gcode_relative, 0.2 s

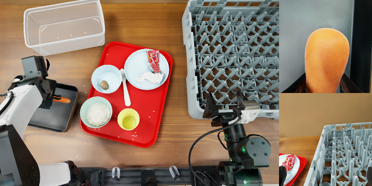R 244 -239 193, 100 8 -5, 8 -99 -11, 95. L 295 383 62, 20 38 -90, 97 -18 14, 35. Camera 61 27 789, 31 0 -95, -1 -100 0

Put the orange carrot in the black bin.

T2 G91 G1 X5.9 Y2.8 Z5.8 A-0.1 B0.2 C0.1 S31.6
